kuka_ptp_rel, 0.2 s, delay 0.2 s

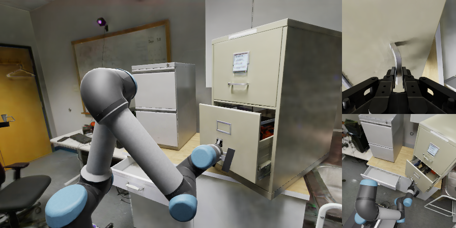R joints -245 -69 124 -187 -28 58, 538 -334 225, 93 8 -35, -36 18 -91, 11. Camera -202 -540 591, 82 52 -22, 52 -85 -5

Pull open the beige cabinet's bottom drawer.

PTP_REL {A1 -1.06, A2 -1.65, A3 2.11, A4 1.15, A5 0.69, A6 -1.80}
GRIP(0.2)
